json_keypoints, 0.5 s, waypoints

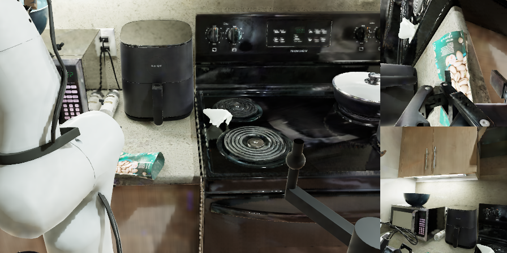R 365 -15 45, 49 -77 -40, -48 15 -87, 60. Camera -500 -155 697, 86 -7 -51, -8 -100 0
{"arm": {"points": [306.5, 78.2, 93.7, 384.1, -20.8, 80.2, 345.9, -8.6, 10.5]}}

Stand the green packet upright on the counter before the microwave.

{"arm": {"points": [358.7, 44.2, 76.8, 426.8, -61.5, 62.4, 389.7, -45.7, -6.6]}}
